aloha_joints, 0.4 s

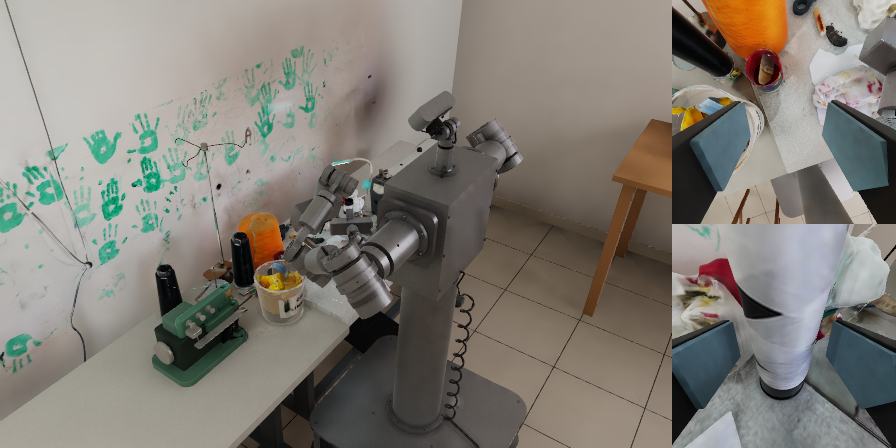R joints 136 -101 -17 31 4 -90 -48, 518 -338 56, 60 -72 -34, -77 -64 0, 67. L joints -136 -115 161 -84 -19 107 -62, 424 12 234, 35 -13 -93, -33 -94 0, 56. Camera -546 1206 1314, 49 -67 -56, -81 -59 0
[-2.379, -2.014, 2.811, -1.459, -0.334, 1.871, -1.086, 0.68, 2.368, -1.763, -0.294, 0.545, 0.075, -1.568, -0.843, 0.81]

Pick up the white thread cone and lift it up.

[-2.378, -2.009, 2.807, -1.454, -0.340, 1.869, -1.077, 0.67, 2.368, -1.762, -0.289, 0.533, 0.069, -1.556, -0.842, 0.82]
